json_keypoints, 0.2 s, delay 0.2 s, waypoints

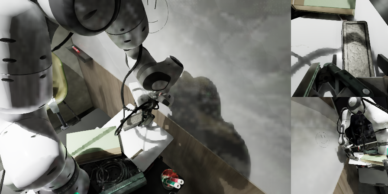R 383 56 82, -40 26 -88, 39 92 9, 77. Camera 31 -362 757, 50 51 -70, 71 -70 0
{"arm": {"points": [430.8, 24.5, 187.4, 364.4, 10.9, 77.1, 402.2, 100.2, 86.4]}}

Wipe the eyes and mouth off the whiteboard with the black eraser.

{"arm": {"points": [428.4, 24.8, 188.2, 361.7, 10.8, 78.0, 399.7, 100.5, 87.0]}}
